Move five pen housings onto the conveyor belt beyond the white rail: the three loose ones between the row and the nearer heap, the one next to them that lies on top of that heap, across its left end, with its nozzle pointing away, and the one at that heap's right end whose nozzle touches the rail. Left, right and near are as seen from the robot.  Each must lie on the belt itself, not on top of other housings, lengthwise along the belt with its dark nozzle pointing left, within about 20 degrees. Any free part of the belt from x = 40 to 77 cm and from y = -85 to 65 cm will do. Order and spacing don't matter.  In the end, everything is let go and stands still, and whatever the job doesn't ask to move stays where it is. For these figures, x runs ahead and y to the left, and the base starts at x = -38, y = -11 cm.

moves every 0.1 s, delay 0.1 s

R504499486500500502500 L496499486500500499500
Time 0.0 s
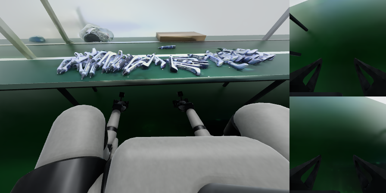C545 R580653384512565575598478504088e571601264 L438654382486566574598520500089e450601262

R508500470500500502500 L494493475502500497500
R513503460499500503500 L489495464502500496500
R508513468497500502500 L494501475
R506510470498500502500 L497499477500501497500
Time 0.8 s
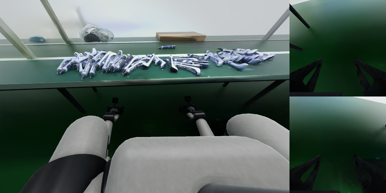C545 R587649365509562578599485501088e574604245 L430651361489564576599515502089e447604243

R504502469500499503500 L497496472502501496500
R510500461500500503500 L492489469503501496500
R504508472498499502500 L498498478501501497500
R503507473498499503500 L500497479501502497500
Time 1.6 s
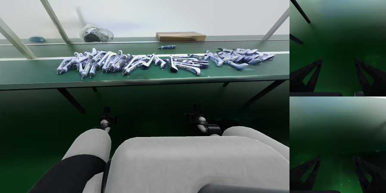C545 R594649341505562578600493500088e573602222 L424652336492565576600508503089e448602219

R505496472500499503500 L498489476502502496500
R509496463500500503500 L492485470503501497500
R501505473498499503500 L501497478501501497500
R503495469499499503500 L500484476502501497500
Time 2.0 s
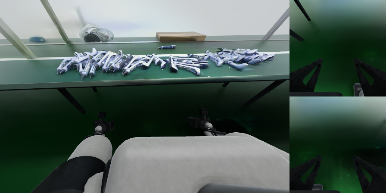C545 R597647331503562578600496500088e571599212 L421650326495565576600504503089e450598209

R506478464501499504500 L495469469503501496500
R511467460 L493453469503501498500
R503466465498500503500 L498458475500502496500
R499475481 L504466488500501498500
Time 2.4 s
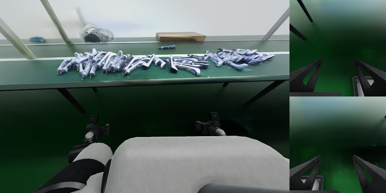C545 R600637321500560580600499501088e567595204 L418639316498563578600501502089e454594201

R503467491 L499459499502501498500
R499478495 L506467503502501498500
R500483497 L502475502
R497474496 L506468503502502498500
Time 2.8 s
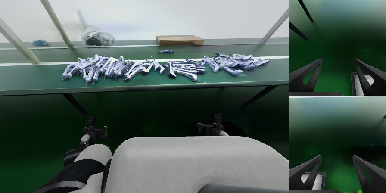C546 R603639318500560580600500500088e564599202 L421642313498563577600501502089e463598200

R501478495 L503466502502500500500
R502464498499499500500 L500456506502502500500
R495474499499499501500 L508466505501501499500
R501484498 L504474502500500503500
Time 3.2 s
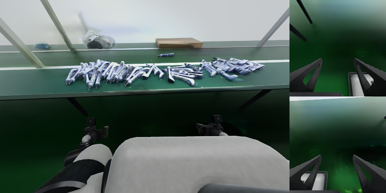C545 R606634314499560580600501501088e564595199 L423636310500563578600498501089e466594197

R495475499 L505467504502501499500
R502476497 L502464502502499500500
R501460500 L499455506502502499500e487465499
R498476499 L506465505501501500500
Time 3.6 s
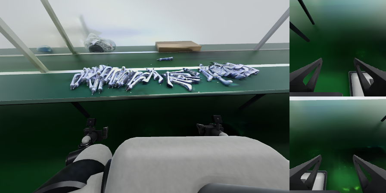C546 R600640317499561580600501501088e559599202 L419641313501563578600497501089e463598200

R499484499 L501475502501500503500
R498474499e494475501 L504468505502501499500
R502476498 L503467503502500500500
R501462500e501468500 L499457506502502500500
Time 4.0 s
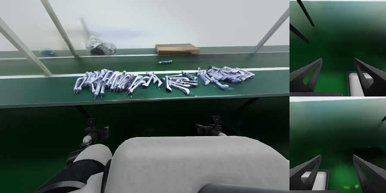C546 R604641319500560580600499501088e562601204 L421643315499563578600501501089e466600203

R499476498e498469501 L505466504501500499500
R500484499 L503475502
R498474499 L504467505501501499500
R500477498 L502467503501499500500
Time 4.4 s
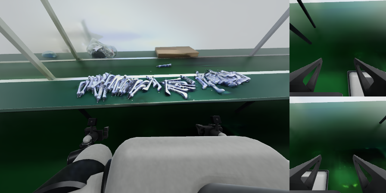C546 R604641315499561579600501500088e562598201 L423641312501563578600498501089e466598200

R499462500 L499457506502502500500
R498476499 L505467503501500499500
R500484499 L503475501501500503500
R500474499 L505468505502501499500
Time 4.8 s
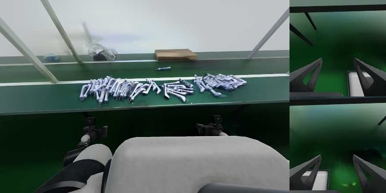C546 R607641320499560580600501501088e565600206 L425642317499563578600500501089e468599204

R503477498e495473502 L503466503502500499500
R501461500e493472502 L499456506501502499500e482465498
R497476499 L505466505501501499500
R500483500 L501476502500500503500
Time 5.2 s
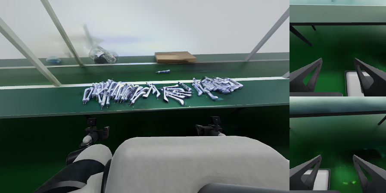C546 R606642314498561579600501502088e564601200 L424642310500563578600498501089e469599197

R500475499 L504468504502501499500
R502477498 L503467503502500500500
R501461500 L500457507502502500500
R499476499 L507466506501501499500
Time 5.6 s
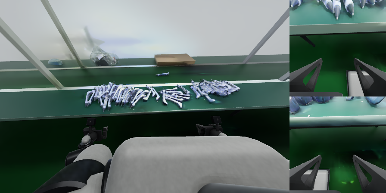C546 R606642318499561580600500501088e563600205 L424642314499563578600499502089e468599202

R500484500e494475503 L502475503500500503500
R498475499e492475503 L505468506500500499500
R499475499 L503467503502499500500
R499465502495501501500 L503458510500502500500
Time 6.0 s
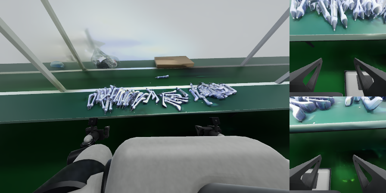C546 R605643323497560580600500503088e563602210 L423642317496563577600502504089e469600204

R500482499493502501500 L510468507501501498500
R500485503 L504477503501501503500
R500477502494501501500 L508469508501500499500
R502483498493501501500 L508469506502500499500
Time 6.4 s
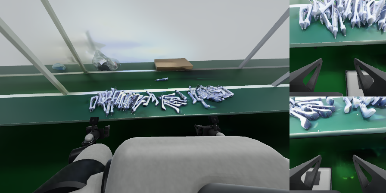C546 R605643314499566575600504498088e562598204 L427639314499563578600499502089e464595200

R499469504491501501500 L510459514499502502500
R499480501492501501500 L514470507500500499500
R499471503490502501500 L514460513498503502500
R500479502493501501500 L512470508
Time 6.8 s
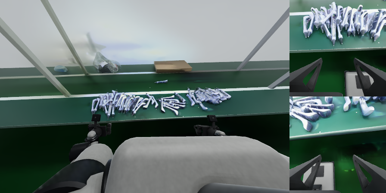C545 R602652315497574567600507497088e565607208 L427644317497564577600500504089e452598200

R499472503490502501500 L520463516497503501500
R495467502485503503500 L523456522495501501500
R489460506482503503500 L532451530493503501500e421441550
R490458508482501501500 L531454535494506500500e467472551
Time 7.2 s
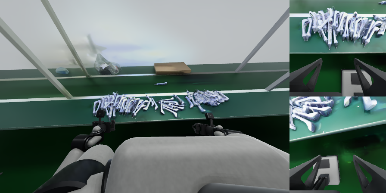C545 R598646317496585553599511490088e570602217 L431635324497568573600499504089e432585208

R491473507490501502500 L523467521497502501500
R498485505 L507475511
R502498497 L503487501
R501500497 L504493501
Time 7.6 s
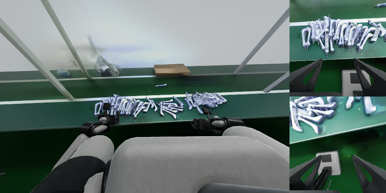C545 R597644315495590544598512487088e577604221 L439633329499571571600501500089e427587216

R502502497 L503495501
R502503497 L504496501
R501502497 L503497500
L503497500
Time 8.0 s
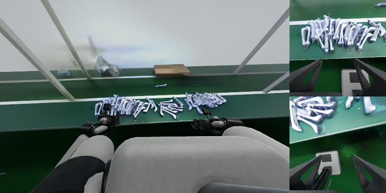C545 R597646314495590543598512486088e577604221 L439635329499571570600501501089e427588216

L503497501
L502497501
L501498500
L500497500
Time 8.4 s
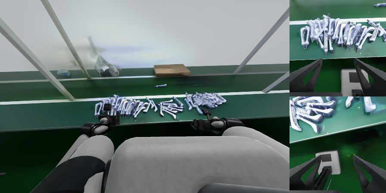C545 R597646314496590543598511486088e576604221 L440635329499571570600500501089e427588216

L500497500
L500497500
L500498499
hold
hold
L501498500
L501498500
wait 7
L500499500 B504503501
B507507501
B511510501
B513513501
B514513500
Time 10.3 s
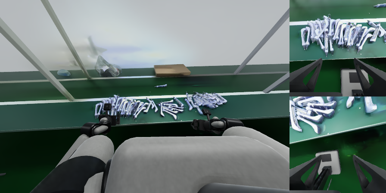C545 R594650318495590543599511487088e575608224 L437639331499571570600500501089e426593218

B514514500
B514513500
B514514501
B514514501
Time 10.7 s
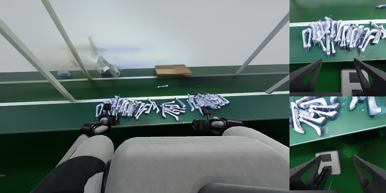C546 R596650318495590543599511487088e577608224 L439638331499571570600500501089e428592218

B514514501
B514513500
B514513500
B514513500
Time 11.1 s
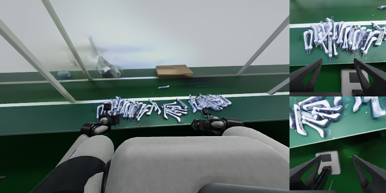C546 R597646322495590543599511488088e578604228 L439635334498571570600500502089e429588221

B514513501
B514514501
B515514500
B515514501
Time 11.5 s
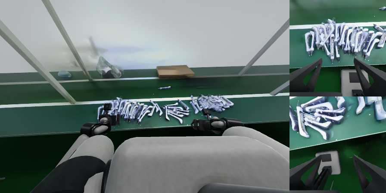C546 R596647318495590543599511488088e578605225 L439636330498571570600500502089e429590217

B515514501
B514513501
B514513501
B514513501
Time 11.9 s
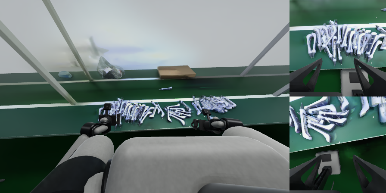C545 R596648316496590543598511486088e575606223 L439637331500571570600500500089e426591219

B514513501
B514514501
B514514501
B514514500
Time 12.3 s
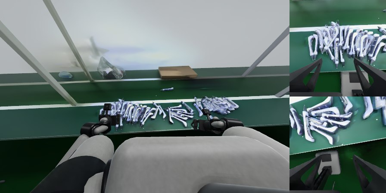C545 R597649318495590543599511488088e579607224 L440637330498571570600500502089e430591217

B514513500
B514513501
B514513501
B514513501
